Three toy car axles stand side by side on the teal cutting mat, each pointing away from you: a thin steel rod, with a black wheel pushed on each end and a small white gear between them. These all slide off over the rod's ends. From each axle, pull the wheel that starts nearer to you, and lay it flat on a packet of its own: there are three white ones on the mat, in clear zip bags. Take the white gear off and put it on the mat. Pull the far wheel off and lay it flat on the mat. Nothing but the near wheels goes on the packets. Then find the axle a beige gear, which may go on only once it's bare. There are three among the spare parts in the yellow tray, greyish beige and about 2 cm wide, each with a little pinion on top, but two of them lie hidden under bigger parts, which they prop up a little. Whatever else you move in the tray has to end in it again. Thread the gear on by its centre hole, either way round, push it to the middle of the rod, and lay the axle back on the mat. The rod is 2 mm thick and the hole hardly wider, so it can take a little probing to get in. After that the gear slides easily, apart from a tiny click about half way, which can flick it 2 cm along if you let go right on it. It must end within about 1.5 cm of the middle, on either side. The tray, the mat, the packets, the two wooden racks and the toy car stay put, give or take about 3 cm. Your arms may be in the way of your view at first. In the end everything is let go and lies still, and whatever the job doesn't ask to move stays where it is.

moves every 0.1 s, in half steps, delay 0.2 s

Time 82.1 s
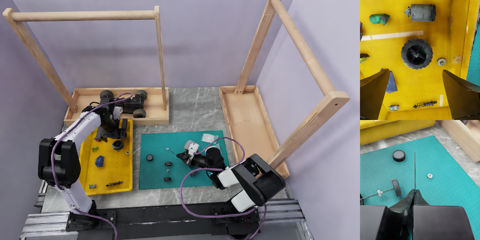C556 R498723353413524542541488591001 L424725376503597526600498496082

L502548496
L502560494
L502562492
L502552496
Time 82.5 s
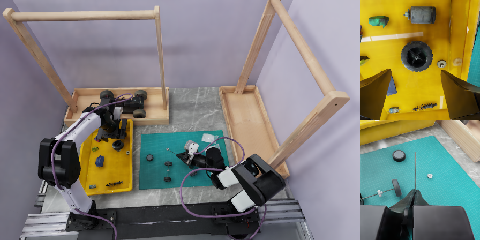C556 R498723353413524542541488591001 L424728376503596526600498496077

L502548498
L502544498
L502544496
L500546492
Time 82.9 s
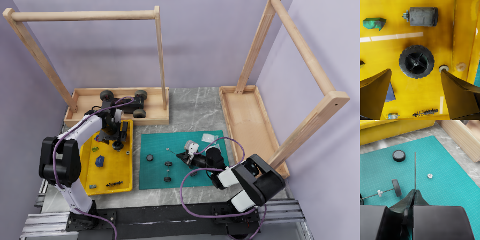C556 R498723353413524542541488591001 L424732376503596527600498496077

L501546490
L501544490
L501542490
L501536490
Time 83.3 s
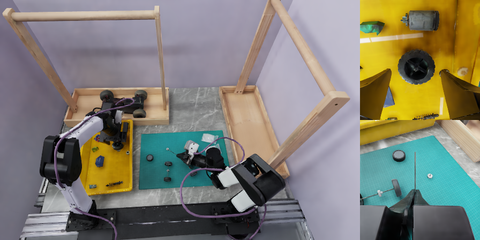C556 R498723353413524542541488591001 L424734376503596527600498496077

L501532490
L501528490
L501528488
L501528488
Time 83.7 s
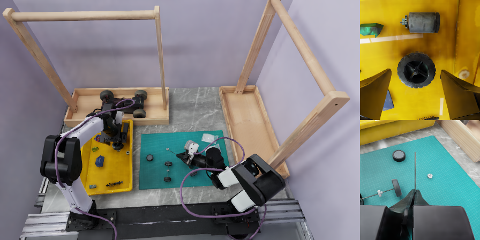C556 R498723353413524542541488591001 L424735377503596528600498496077

L501528488
L501524488
L502516492
L502504500500500500465
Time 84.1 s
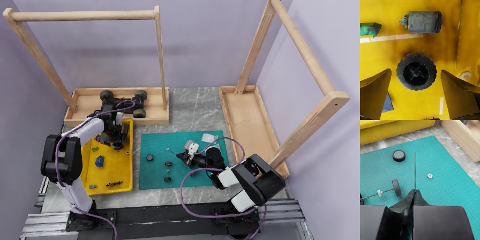C556 R498723353413524542541488591001 L424738375503597526600498496077

L504500502502500500465
L502498502500500500476
L502498500500500500485
L502498498500500500485
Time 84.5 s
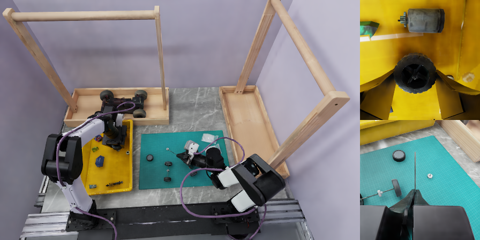C556 R498723353413524542541488591001 L424739375503597526600498496058

L502498498500500500486
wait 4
L502490498
L502480498
L500462498
L500442500
L501432482
L506424470
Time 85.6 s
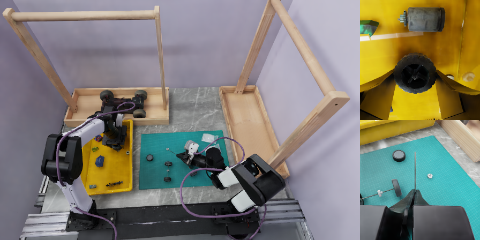C556 R498723353413524542541488591001 L424739374503597524600498496058

L507436442
L508458418
L506484424
L504494424494498500490
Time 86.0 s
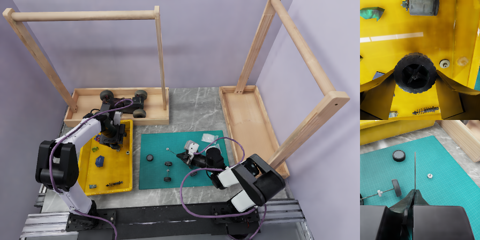C556 R498723353413524542541488591001 L424730370503596528600498495058

L504494426
L503494438
L505490436
L505490440
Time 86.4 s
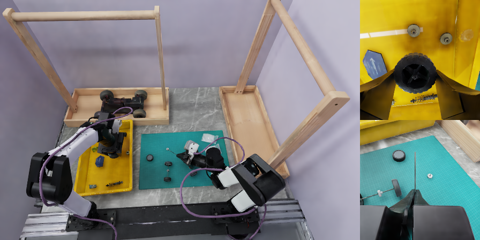C556 R498723353413524542541488591001 L425730356504597525600498495058

L503498446
L502508460
L501520474
L499522480
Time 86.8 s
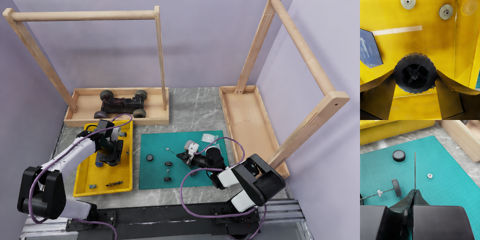C556 R498723353413524542541488591001 L426730349505597526600497494058

L500524494
L501518510508496502490
L501516514508496500490
L499518510506496502490
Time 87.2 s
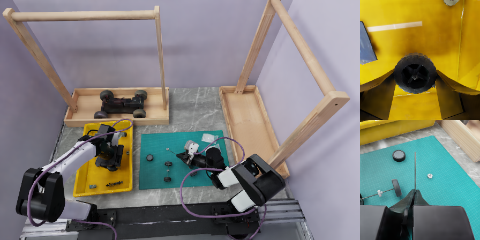C556 R498723353413524542541488591001 L426734345504597523600497495058

L499518510506496502490
L498518508
L498520506
L498518508
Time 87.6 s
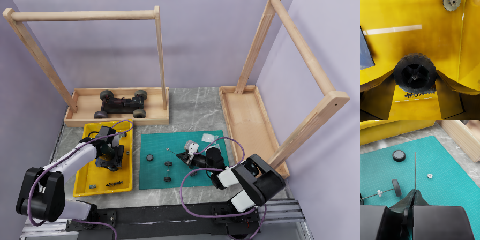C556 R498723353413524542541488591001 L426737346504597525600497495058

L498518508
L498516506
L498512506
L498508506
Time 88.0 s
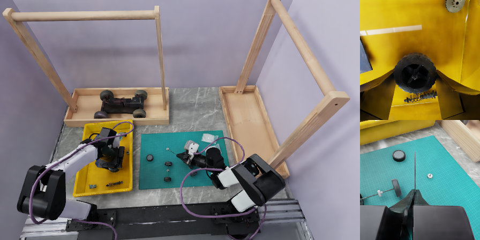C556 R498723353413524542541488591001 L426739346504597525600497495058

L498504506
L498504506
L498504506
L498504506
L498504506502498502514
L498504506502498502513
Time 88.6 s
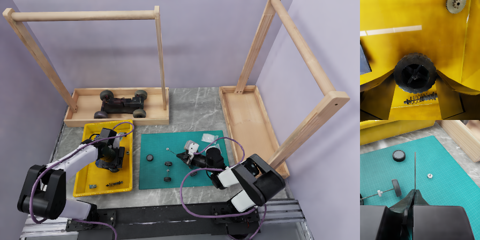C556 R498723353413524542541488591001 L426739346504597525600497496058

L498504506502500502511
hold
L500498496
L500498494
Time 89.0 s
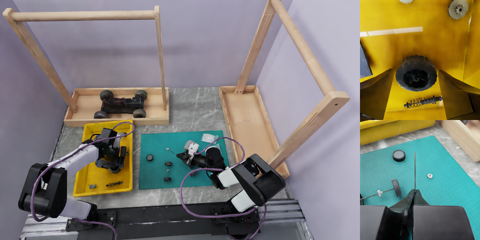C556 R498723353413524542541488591001 L426740347503596526600498497070

L500498494
L500498494
L500498496
L500498496
L500498496
L500498496
L502498496
L502498496
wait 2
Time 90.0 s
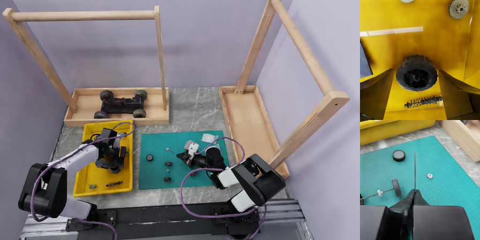C556 R498723353413524542541488591001 L426740347502597526600499496070

hold
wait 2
L500486502
L500474500
L502448504500496498482
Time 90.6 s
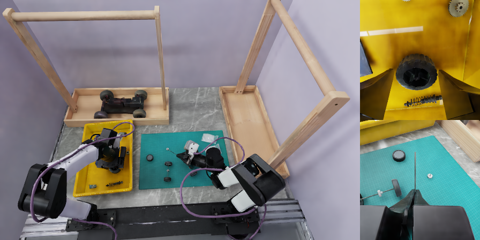C556 R498723353413524542541488591001 L426740346502597526600499496070

L503422510502492498482
L507426524502478498487
L507442526500462496495
L507470520496452496495
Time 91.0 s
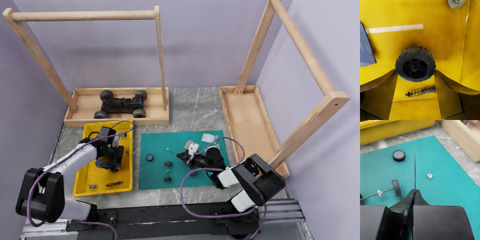C556 R498723353413524542541488591001 L426732346502597526600498498057

L507488518494444496495
L507494524494440498505
L506494532496438498500
L506490536498438500500
